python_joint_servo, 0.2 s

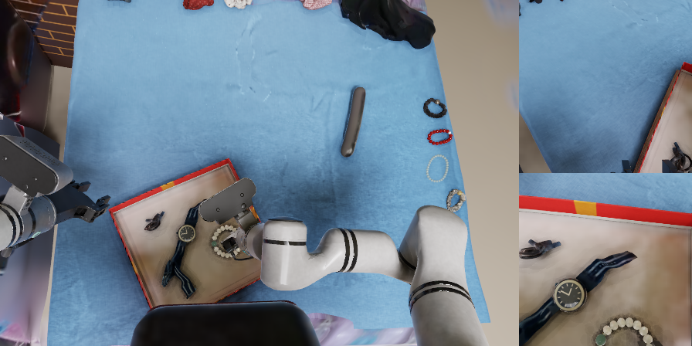R joints 44 106 -142 -110 -143 -90 233, 234 -64 33, 17 11 -98, 53 -85 0, 10. L joints -14 -69 108 132 122 73 -202, 295 199 152, 38 -27 -88, -58 -81 0, 39. Camera 142 1 851, 26 -14 -96, -4 -99 13
right.servo_j([0.760, 1.852, -2.480, -1.919, -2.503, -1.566, 4.066])
right.gripper.move(0.010)
left.servo_j([-0.239, -1.205, 1.887, 2.306, 2.128, 1.277, -3.518])
left.gripper.move(0.039)

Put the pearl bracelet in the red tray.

right.servo_j([0.759, 1.850, -2.478, -1.917, -2.504, -1.565, 4.068])
right.gripper.move(0.031)
left.servo_j([-0.239, -1.204, 1.887, 2.306, 2.128, 1.277, -3.518])
